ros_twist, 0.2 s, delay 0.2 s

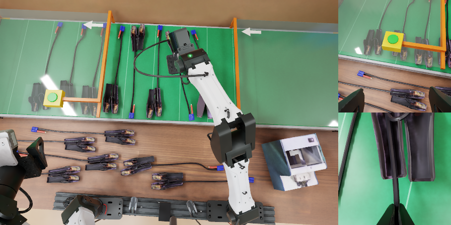R 541 -36 87, 45 10 -89, 21 -98 -1, 5. L 194 365 282, 76 16 -64, 19 -98 -1, 64. Camera 145 3 858, 25 -1 -97, 3 -100 2

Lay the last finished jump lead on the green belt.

right_twist: {linear: {x: 0.030, y: 0.000, z: -0.053}, angular: {x: 0.00, y: 0.01, z: -0.09}}
right_gripper: {position: 0.000}
left_twist: {linear: {x: 0.000, y: 0.000, z: 0.000}, angular: {x: 0.00, y: 0.00, z: 0.00}}
left_gripper: {position: 0.065}
